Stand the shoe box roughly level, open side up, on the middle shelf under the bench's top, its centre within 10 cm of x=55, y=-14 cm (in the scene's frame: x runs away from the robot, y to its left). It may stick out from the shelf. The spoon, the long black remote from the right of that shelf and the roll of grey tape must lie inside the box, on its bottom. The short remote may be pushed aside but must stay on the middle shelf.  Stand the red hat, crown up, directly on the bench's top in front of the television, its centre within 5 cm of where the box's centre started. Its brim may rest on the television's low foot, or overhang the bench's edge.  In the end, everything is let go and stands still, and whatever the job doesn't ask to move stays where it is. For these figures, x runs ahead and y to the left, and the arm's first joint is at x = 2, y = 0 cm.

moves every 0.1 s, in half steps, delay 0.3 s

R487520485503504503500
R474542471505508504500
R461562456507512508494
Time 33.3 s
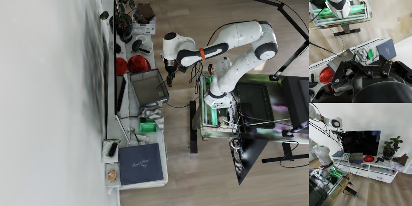C563 R543777426511597478472481406087e654689437

R455574444507516508494
R452578441507516508500
R462558452504514506500
R462556454504514506500
R458558452503516508500
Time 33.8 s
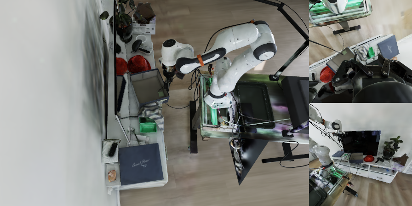C563 R538785421507598482468485406081e650688436

R454566446505518509500
R464554453503514508500
R462558452504514506492
R458560452505516509492
R453566448505516509495
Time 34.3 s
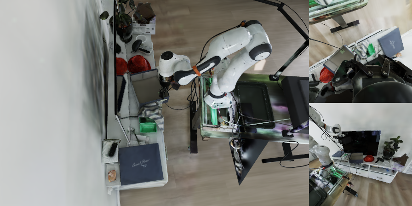C563 R531796414501599486462487408081e641687434

R464556459506512507500
R463558461508512506500
R457560460509514509500
R448566454509516509500
R456552462506512507500
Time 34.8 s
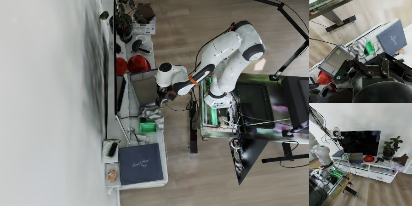C563 R525807405496599488456488411073e630686432

R452556461506512507492
R446558460507514508492
R439566455507516508495
R450554460504512506500
R447558456504514506500
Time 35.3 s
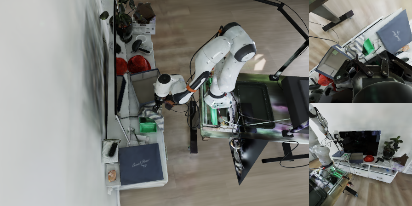C563 R519818398491599494450491414068e618687431

R444560455506514507500
R440566448507516510500
R452556452503512508500
R450560451503512508493
R447562452505514509493
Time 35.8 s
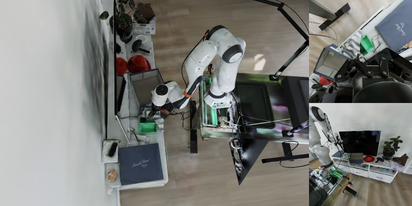C563 R512828391487599501444493418065e602691431

R440568448507516510493
R450556455506512507500
R448562454506512507500
R444564455507514510500
R440570453508514510500
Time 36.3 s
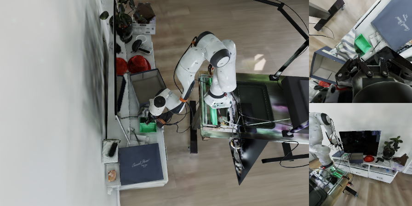C563 R506839383483598505438493422058e588698428

R449556462507512508500
R447562463507512508492
R443564465509512509492
R439568466511512509495
R436578467512512508500
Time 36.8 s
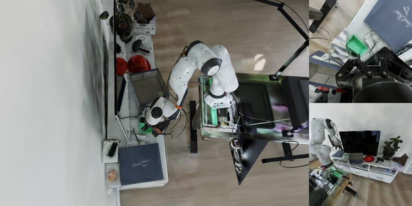C563 R499851374480598509433492427057e578707421

R436580471512510508500
R438574476510508507500
R449554486508506506500
R454544490508506506495
R459534494507504508495
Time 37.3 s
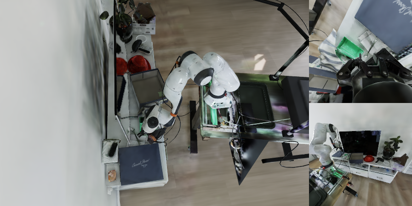C563 R492863368478597513428493431050e570719413

R461530493507504508500
R467526496506504505500
R471524496506504505500
R473520496506504505500
R477518498506502505500
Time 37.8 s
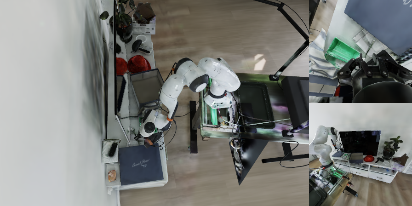C563 R486871366477596515427493432044e565728409

R477516498506502505500
R478516499506502505500
R479512502507502503500
R483506503507502503500
R486502502505502502500
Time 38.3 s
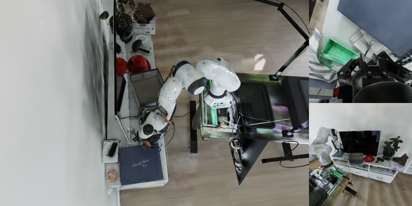C563 R484875365476596516426493433044e563732407

R488500503505502504500
R491498505505502502500
R491498505505502502500
R492498503
R495500502
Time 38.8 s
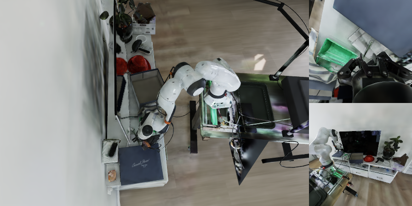C563 R482877364476596517426493433044e563734406

hold
hold
hold
hold
hold
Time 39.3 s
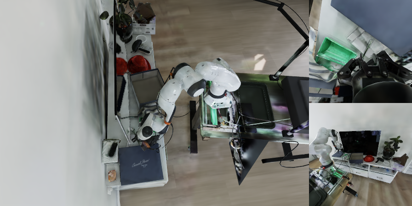C563 R481876365475595519425494434045e563734405

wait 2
R498504499502496501492
R496510500504494500492
R495512502504494500494
R493516501506492501500
R492518503509490500500
R493516501507490499500
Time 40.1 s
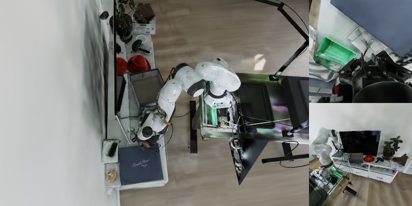C563 R481877365474595520426494433036e563735405

R491516500507488499500
R488516501507486499500
R490514502507488499500
R490516502507488499500
R493518501507490499500
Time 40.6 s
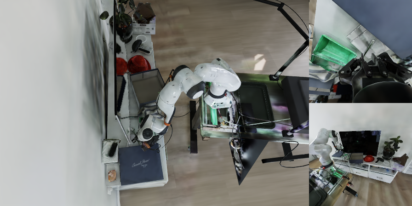C563 R480880366473594522429496430036e562738404

R494518499505490498500
R496518500505492498500
R496520500503492497500
R496516500503494497500
R496518498502494496500
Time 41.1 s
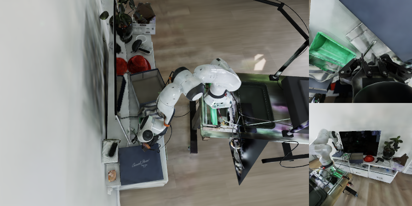C563 R479882366472593525431498427036e562740402

R496518498501494498500
R498518499501494498500
R498520499501494498500
R499520497
R497518497
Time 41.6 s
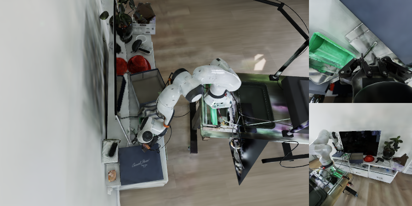C563 R479885366472593525432499427036e561743402

R497520497
R495520496
R496518494
R498522495
R498528495
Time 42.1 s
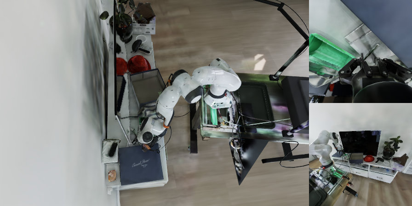C563 R479888367472592526432500427036e561745401

R500500500500500500500
hold
hold
hold
hold
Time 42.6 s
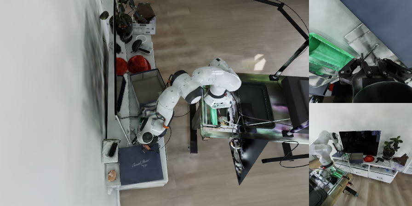C563 R478888367472592526432500426036e561746401

R502500501
R503500499498500499464
R503500499498500499464
R504500500498500499468
R506502501499500497478
R506502501499500497488
R506502501499500497491
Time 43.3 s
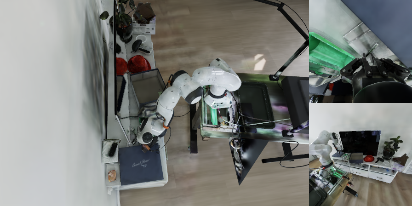C563 R478888367471592527432500426017e561746400

R504502500498500499491
R504500500500498500491
R504500500
R504500500
hold
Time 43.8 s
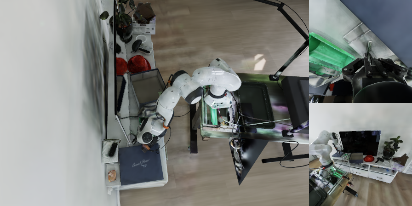C563 R478888367471592527432500427010e561746400

hold
R504482500
R504464500
R515464496
R524464491
R546470481
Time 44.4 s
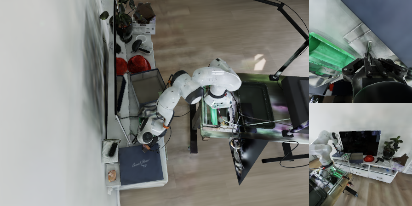C563 R478888367471592526432500426010e562745400

R564474476
R571464475
R568450476
R557406480
R549368485
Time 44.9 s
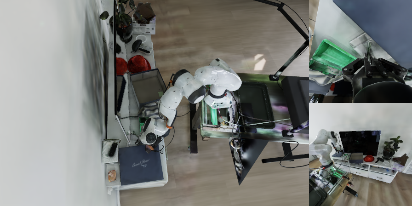C563 R486886364473593526433501425010e564740399

R547336488
R552318493501506503491
R543360502504506502491
R532406508
R518452513
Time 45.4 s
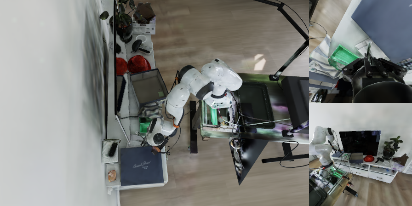C563 R497872358472593524434499425010e572728398

R508480512
R500488509
R494486504
R491484500
R493486497
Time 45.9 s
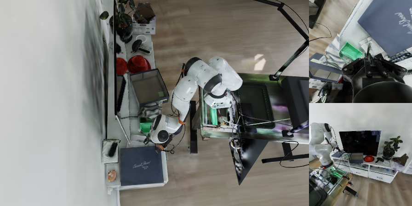C563 R502859359472593525433499426010e578716401

R491488496
R493494497
R495500498
R496504500
R498504499
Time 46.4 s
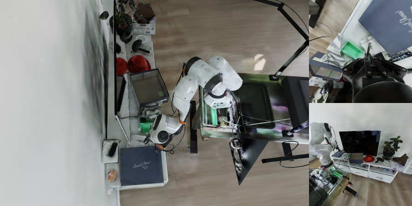C563 R502857359471592527432500427010e579715402

R498504499
R499504497
R499504497
R499504497
R499504497
R498504499
R498504499
R500504500
R500504500
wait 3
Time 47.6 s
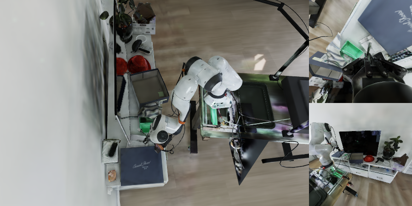C563 R501857359472592527432500426010e578716402

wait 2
R492498512e498498505
R477496551499506502491e492492523
R454492611500514504491e485486548
R434486679501522507491e480476577
R430480745502528510491e481464605
R443472793500534513491e492452628
R475472715497524512491e506454597
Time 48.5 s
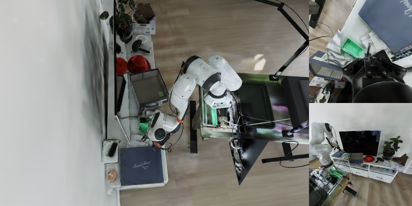C563 R497858367473592529429501430010e577715406

R503468725497528512491e519448603
R533464741497532512491e533444605
R558464777499536513491e547440618
R557468704498526510491e544448591
R580470701496528509491e554448588
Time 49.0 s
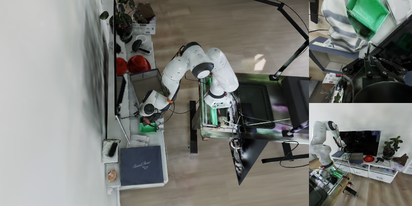C563 R485856415476590537416500446010e572712425

R598470685496528509491e562450581
R615472686496530509491e570450578
R622474670493528510491e572452573
R614476631492524507491e567458555
R587478575494516508491e557464530
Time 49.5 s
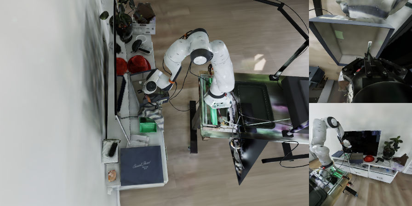C563 R494853462482589543407498464010e576706443

R555480523495508506491e542472510
R530482492497504507491
R518484480497500507491
R514486480497500507491
R512486483498500505491
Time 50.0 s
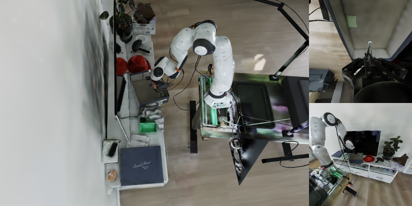C563 R509852486486589543403496477010e583702453

R512486483498498505491
R512488488
R510490492
R506494496
hold
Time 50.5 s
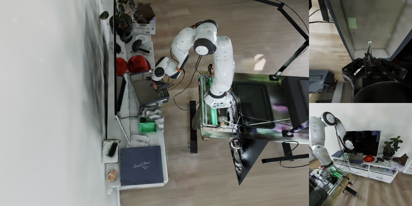C563 R510851484485589542403494477010e585701453

hold
R497504503
R498504504
R498504504
R497504503
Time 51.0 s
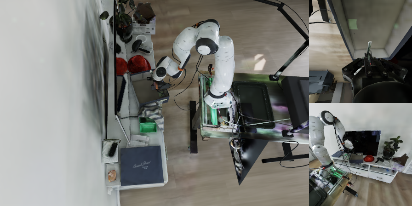C563 R511849483484589542403493477010e587699452

R497504503
R497504501
R497504501
R497504501
R497504501
R497504501
R496504500
R496504500
R496502500
R496502500
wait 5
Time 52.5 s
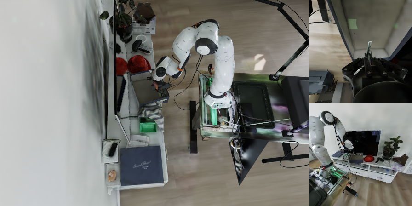C563 R511850483484589542403493477010e585700453

R497514503e489508504
R486552511e457536518
R477608521502502501491e416576534
R472664527e383618550
R476706529e368652558
R481712527e377664558
R486674520496504500491e407640545
R485610513e445592530
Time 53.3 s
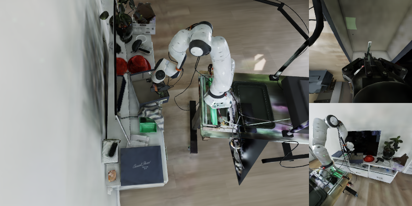C563 R509862485483589543403494475010e577708456

R481552509498504504491
R480512504498504505491
R483492503498502505491
R491490500498502505491
R496492500
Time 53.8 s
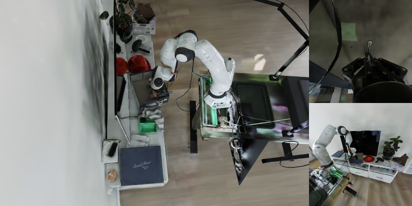C563 R509889488485589542403496476010e562728463

R500492500
R500492500
R500492500
R501492498
R501494498
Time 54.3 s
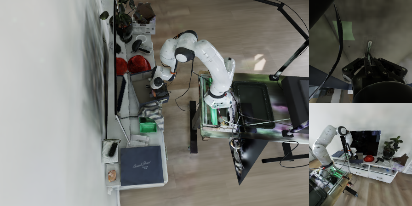C563 R507889489484589542403493477010e562729463

R503496497
R503498497
R505498498
R505498498
R505498498
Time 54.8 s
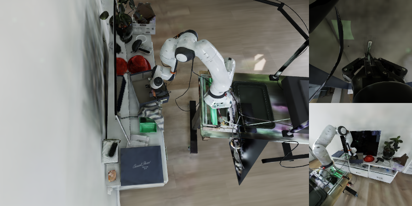C563 R507888489483589542403493477010e563728463

R504498500
hold
hold
hold
hold
R499502502503500499527
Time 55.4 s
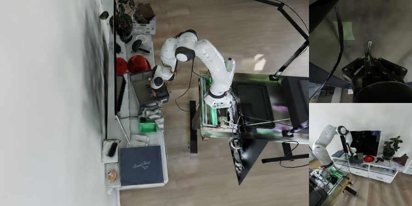C563 R507888488483590541403493477010e563728463

R499502502503500499527
R499502502503500499525
R499502502503500499515
R499502502503500499506
hold
hold
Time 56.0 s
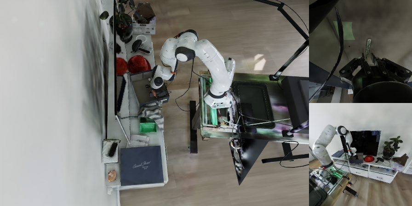C563 R507888488483590541403493477034e563728463

hold
hold
hold
hold
hold
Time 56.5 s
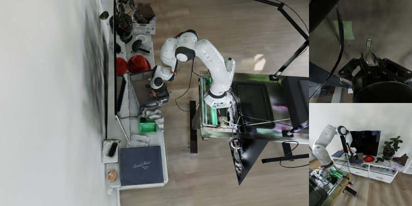C563 R507887489484589542403493477037e563728463

R503488493
R506474487
R510448478
R512422473
R515388472
R519366473e581390476
R524352471e595382471
R528346471
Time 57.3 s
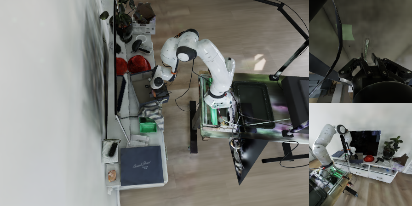C563 R507883485484589542403493477037e565723461

R535350466
R541354459
R542360451
R541364444
R534400463
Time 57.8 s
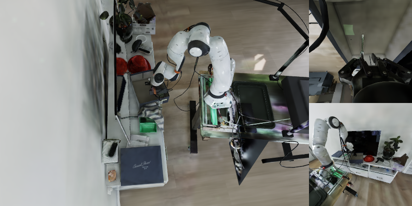C563 R508859478483589542403493477037e579706455

R525436483
R519466502
R510486507
R504492506
R499494506
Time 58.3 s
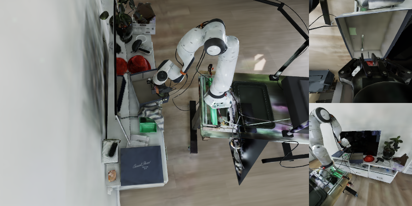C563 R513841470483589543403493477037e594694447

R499492506
R498492505
R497494501
R498496499
R500500496
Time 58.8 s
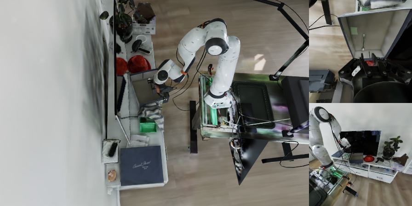C563 R514841471484589543403494477037e596694447

R500502496
hold
hold
hold
hold
